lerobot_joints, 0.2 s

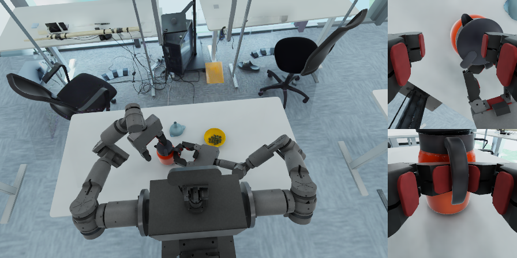R joints -37 75 136 89 108 48 134, 437 116 105, 42 87 -26, 90 -43 0, 1. L joints -152 -92 141 -100 -59 127 -124, 410 214 209, 5 -4 -100, 66 -75 7, 106. Camera -165 2 1395, 51 -2 -86, -7 -100 -2
{"right_j1.pos": -37.4, "right_j2.pos": 74.8, "right_j3.pos": 136.2, "right_j4.pos": 89.4, "right_j5.pos": 107.7, "right_j6.pos": 47.9, "right_j7.pos": 133.7, "right_grip.pos": 1, "left_j1.pos": -152.1, "left_j2.pos": -91.7, "left_j3.pos": 140.6, "left_j4.pos": -100.1, "left_j5.pos": -59.3, "left_j6.pos": 127.2, "left_j7.pos": -124.0, "left_grip.pos": 100}

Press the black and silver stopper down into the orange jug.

{"right_j1.pos": -37.4, "right_j2.pos": 74.8, "right_j3.pos": 136.2, "right_j4.pos": 89.4, "right_j5.pos": 107.7, "right_j6.pos": 47.9, "right_j7.pos": 133.7, "right_grip.pos": 0, "left_j1.pos": -150.3, "left_j2.pos": -90.1, "left_j3.pos": 141.2, "left_j4.pos": -103.0, "left_j5.pos": -59.4, "left_j6.pos": 127.0, "left_j7.pos": -124.7, "left_grip.pos": 100}
